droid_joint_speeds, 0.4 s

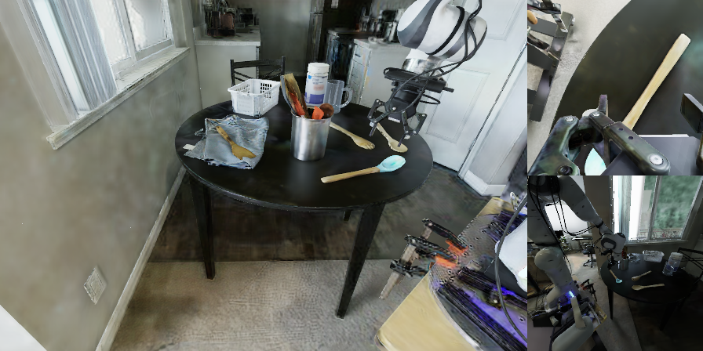R joints -14 -2 -3 -148 31 134 31, 402 -51 137, -2 40 -92, 95 30 11, 77. Camera 79 650 462, 65 -51 -56, -61 -79 2

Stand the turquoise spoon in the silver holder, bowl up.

[-0.49, 0.59, -0.36, 0.47, 0.43, -0.53, -0.21, 0.12]
